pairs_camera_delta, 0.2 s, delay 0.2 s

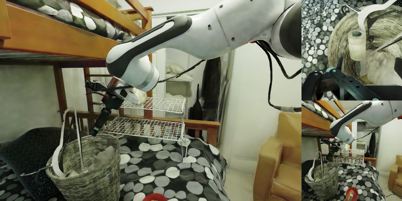R -214 118 559, -51 86 2, -18 -13 98, 82. Camera 590, 0 -98 -22

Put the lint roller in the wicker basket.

position x=-4 y=-1 z=+3 rotation rx=+0.3 ry=+0.1 rz=+0.3 grip=-1
